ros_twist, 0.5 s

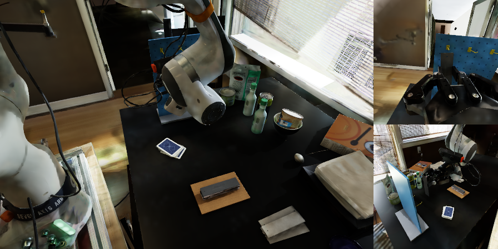R 450 241 291, 13 99 -10, 99 -12 10, 31. Camera 160 -400 626, 37 66 -65, 86 -51 -2

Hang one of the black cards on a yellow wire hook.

twist: {linear: {x: 0.003, y: 0.023, z: 0.009}, angular: {x: 0.12, y: 0.08, z: -0.11}}
gripper: {position: 0.000}
